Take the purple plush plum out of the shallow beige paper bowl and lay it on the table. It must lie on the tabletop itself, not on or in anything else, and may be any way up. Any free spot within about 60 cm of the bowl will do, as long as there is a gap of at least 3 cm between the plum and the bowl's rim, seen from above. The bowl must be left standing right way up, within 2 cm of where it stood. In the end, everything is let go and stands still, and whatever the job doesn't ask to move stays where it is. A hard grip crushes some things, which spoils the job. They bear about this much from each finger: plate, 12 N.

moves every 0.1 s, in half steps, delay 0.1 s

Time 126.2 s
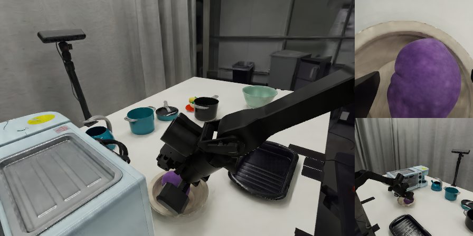C527 R492599345456579543549480585086

hold
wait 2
R500502500500498498495
R500500500500498500495
R498500500500500500491
R500504500500500500491
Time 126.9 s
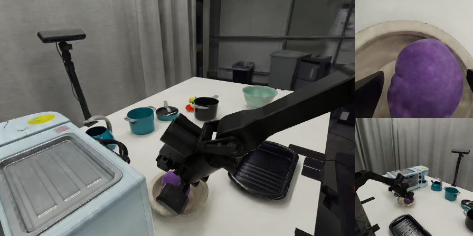C527 R492600345456579543548480585078

R500498502500500500495
R500500500500500500491
R498498500500500500491
R500500500500500500491
R500500500500500500491
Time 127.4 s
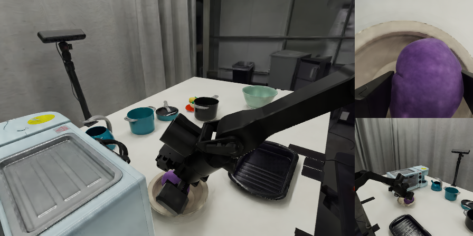C527 R492600345456579543548480585059

R500502500500500500491
R500500500500500500491
R500500500500500500495
R500500500500500500495
R502488500500500500495
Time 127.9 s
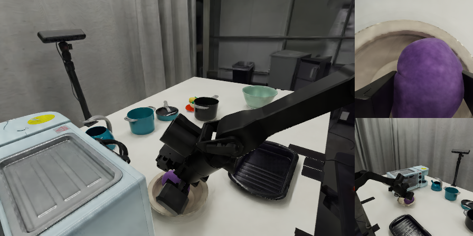C527 R492600345456579543548480585053

R500476500500500500506
R500470500
R500478498
R500480502
R502476502
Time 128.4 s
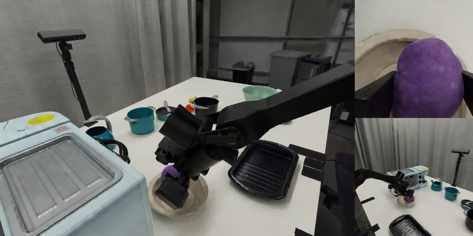C527 R492595345457579543548480585053

R502468502
R500470502
R500470504
R500480502
R502482504
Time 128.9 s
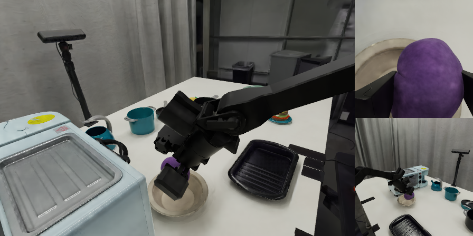C527 R492588346457579543548480585053

R505478510
R505472511
R505470511500498500500
R503476508
R502488502
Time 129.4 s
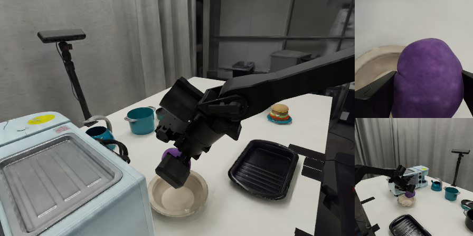C527 R493583348456579543548480586053

R500494502
hold
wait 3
R513516543500510500500
R551552635500532500500
R591580707500550502500
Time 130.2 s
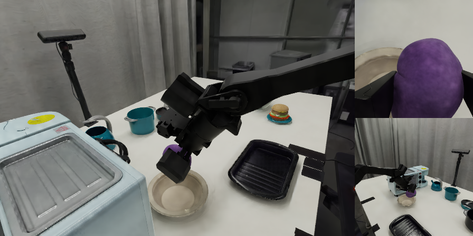C527 R495583354458579544551480584053

R592572679500544502500
R547536579500520500500
R505506511
R493498493
hold
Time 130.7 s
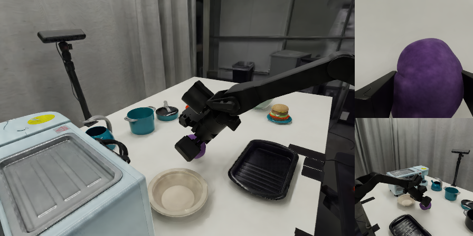C527 R507594381469579553569480570053

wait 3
R500504502
R502508502
R502512504
R500510504
R500510502
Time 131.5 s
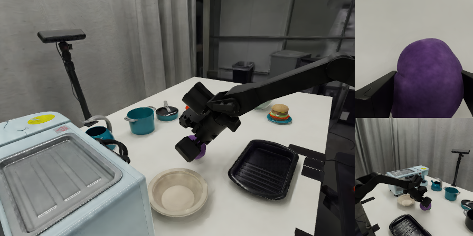C527 R508596381469579553569480570053

R500512500
R500512500
R500508502
R500510500
R500510500
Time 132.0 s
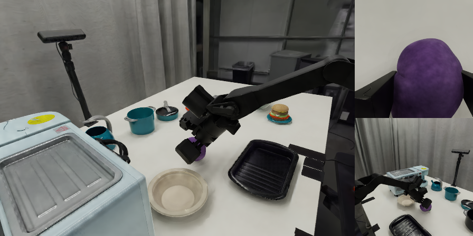C527 R508598382469579553569480569053

R500512500
R500512500
R500512500
R500508498
R500506498
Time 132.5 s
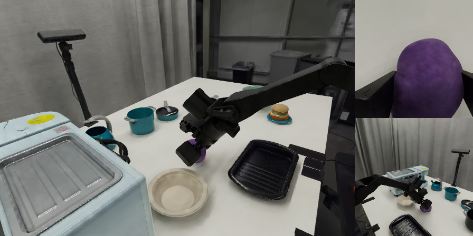C527 R508600382469579553569480569053

hold
hold
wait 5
R500500500500500500534
R500500500500500500534
R502500500500500500522
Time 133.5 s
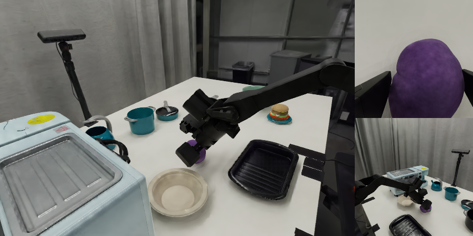C527 R508600382469579553569481569075

hold
hold
hold
R500488498
R501476494
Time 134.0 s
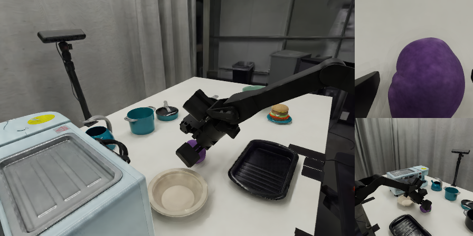C527 R508600382469579553569481569086

R501476494
R499476492
R501476492
R501470492
R503472492
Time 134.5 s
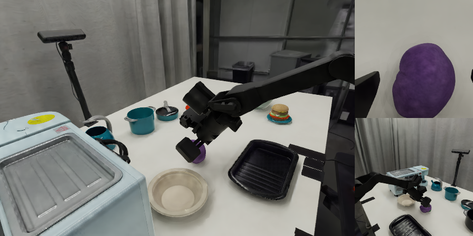C527 R508595380469579553569480570086

R503474492
R501476492
R501476492
R501474490
R501472492
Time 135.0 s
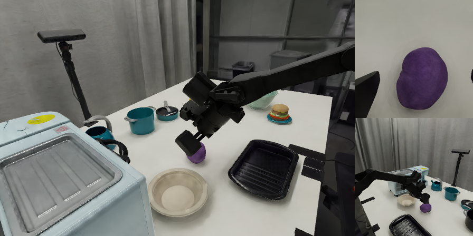C527 R508587378469579553569480570086

R501470492
R499480492
R500492496
hold
hold
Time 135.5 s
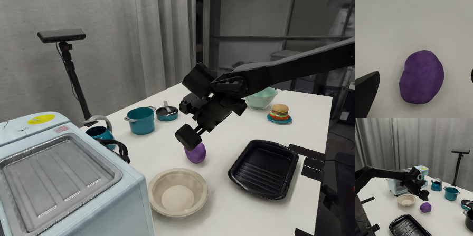C527 R508582377469579553569480570086

hold
hold
hold
hold
hold
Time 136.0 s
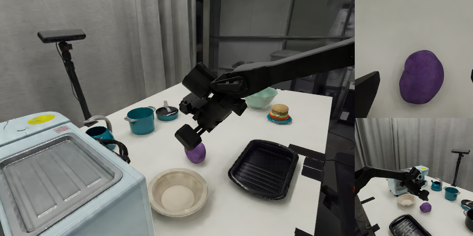C527 R508583377469579553569480570086

hold
hold
hold
hold
hold
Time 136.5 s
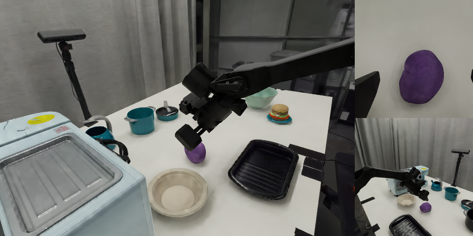C527 R508583377469579553569480570086

hold
hold
hold
hold
hold
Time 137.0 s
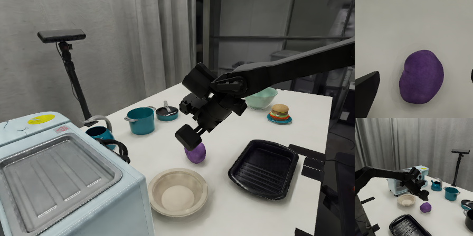C527 R508583377469579553569480570086

done
